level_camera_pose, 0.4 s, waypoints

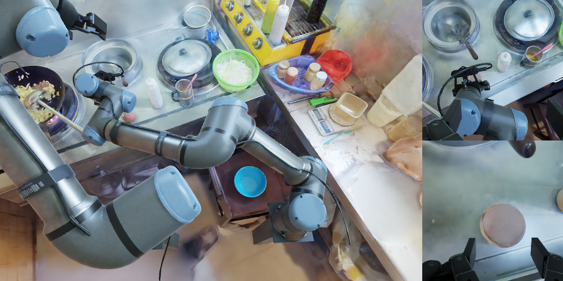R -439 901 651, -5 92 39, 99 0 14, 61. L -344 453 557, 2 89 46, 100 -1 -4, 88. Camera 999, -1 89 46, 100 1 0
R390725413495592539599500514061 L414613389502589546600499496088

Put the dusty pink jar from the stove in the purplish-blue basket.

R390742420495592539599499514079
